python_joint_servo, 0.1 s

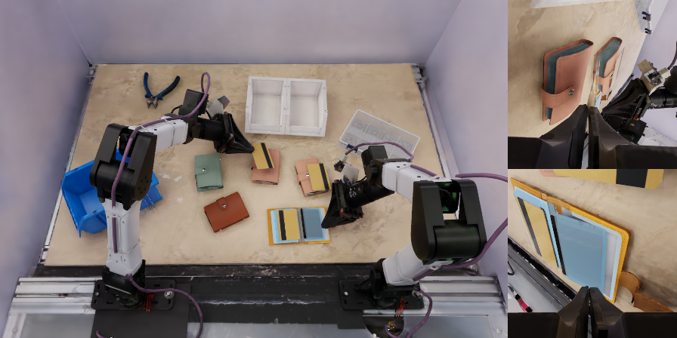R joints 2 90 41 -41 -42 -1, 181 -183 35, -5 66 -75, 3 -75 -66, 0. L joints -18 121 77 -8 49 -47, 390 24 72, 15 -84 -51, 12 -50 86, 1. Camera -162 10 959, 48 0 -88, 0 -100 0
right.servo_j([0.039, 1.569, 0.710, -0.724, -0.727, -0.017])
right.gripper.move(0.000)
left.servo_j([-0.312, 2.108, 1.344, -0.137, 0.854, -0.819])
left.gripper.move(0.001)

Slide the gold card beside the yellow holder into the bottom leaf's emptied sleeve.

left.servo_j([-0.318, 2.102, 1.334, -0.128, 0.847, -0.824])
left.gripper.move(0.000)
